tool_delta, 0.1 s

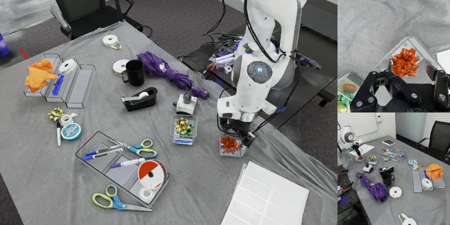R 242 794 503, 0 100 0, 63 0 -78, 72. Camera 852, 0 78 63, 100 0 0

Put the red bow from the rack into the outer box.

R501499469500501500501
